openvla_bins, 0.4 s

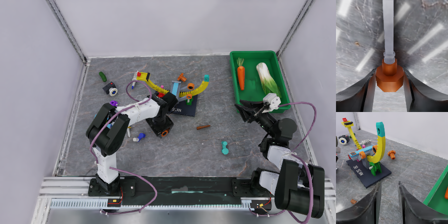R 293 -36 858, -64 -72 27, 77 -58 28, 24. L -21 99 1012, -3 41 91, 80 -53 26, 40. Camera 948, -4 -48 -88

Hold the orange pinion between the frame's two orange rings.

121 94 144 122 127 117 180 129 120 111 129 131 127 126
